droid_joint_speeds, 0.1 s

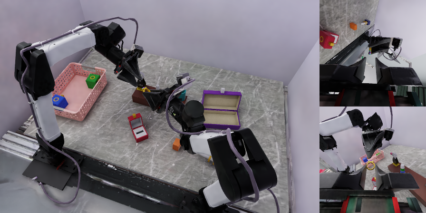R joints 37 82 26 71 -25 30, 257 1 242, 44 86 24, 86 -34 -38, 28. L joints -16 106 97 -68 63 -31, 285 57 262, -15 -89 -43, 21 -45 87, 32. Camera -211 -204 799, 59 21 -78, 33 -95 -1

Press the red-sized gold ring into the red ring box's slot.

[0.00, 0.00, 0.00, 0.00, 0.00, 0.00, 1.00, -0.07, -0.06, -0.12, 0.23, -0.03, -0.17, 0.63]
